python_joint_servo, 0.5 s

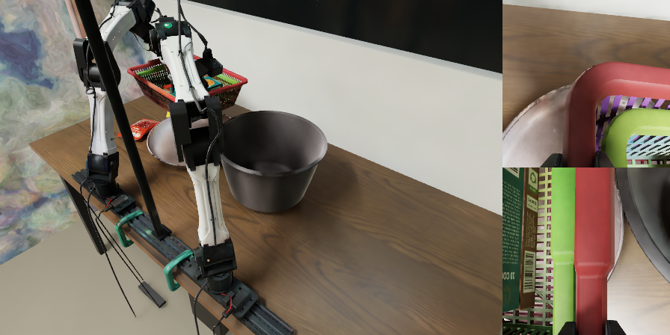R joints 59 105 126 -82 20 65, 266 70 336, 53 20 -82, -11 -95 -30, 13. L joints 27 114 130 -73 34 16, 456 379 327, 66 -28 -70, -8 -95 29, 13. Camera -283 -571 759, 60 48 -64, 63 -77 1
right.servo_j([1.023, 1.840, 2.200, -1.435, 0.344, 1.130])
right.gripper.move(0.013)
left.servo_j([0.464, 1.984, 2.262, -1.277, 0.591, 0.274])
left.gripper.move(0.013)

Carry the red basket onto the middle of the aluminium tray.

right.servo_j([1.108, 1.958, 2.116, -1.275, 0.434, 1.263])
right.gripper.move(0.000)
left.servo_j([0.546, 2.094, 2.212, -1.171, 0.697, 0.395])
left.gripper.move(0.000)
